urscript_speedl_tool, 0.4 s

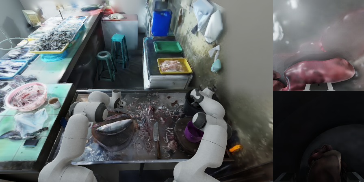R 583 1069 747, -35 93 -8, 77 34 54, 58. L -189 1109 724, -4 98 -17, 98 0 -20, 0. Camera 1129, 1 73 68, 100 -1 0

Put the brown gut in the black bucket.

speedl(in_tool([0.000, -0.001, -0.001, 0.00, 0.00, 0.00]), a=5) # right
rq_move(61) # right
speedl(in_tool([0.000, 0.000, 0.000, 0.00, 0.00, 0.00]), a=5) # left
rq_move(255) # left
